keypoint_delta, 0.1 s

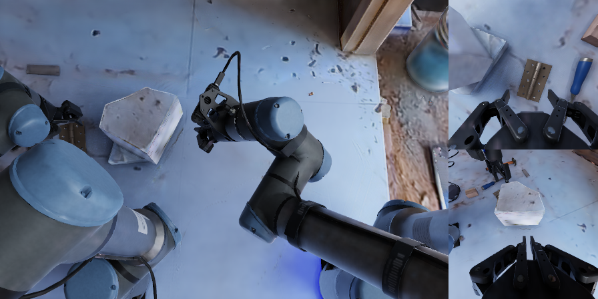R -67 794 294, -53 81 25, 43 0 90, 12. L -457 911 328, 11 99 -2, -88 9 -47, 87. Camera 973, -1 96 29, 100 1 0

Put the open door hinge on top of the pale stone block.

R500500500498500496502500504 L501514486470496523495507486
